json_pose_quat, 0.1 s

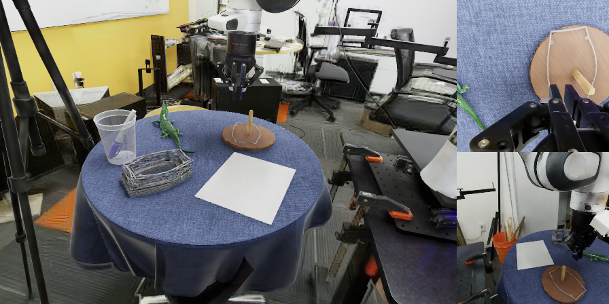R 524 -168 126, 1 1 -100, -100 -3 -1, 13. Camera 413 556 378, 15 -84 -52, -98 -21 6
{"arm": {"position": [0.524, -0.168, 0.126], "rotation": [0.005, -0.719, 0.695, 0.001], "gripper": 0.013}}

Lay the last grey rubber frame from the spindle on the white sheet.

{"arm": {"position": [0.528, -0.185, 0.076], "rotation": [0.002, -0.720, 0.694, 0.001], "gripper": 0.014}}
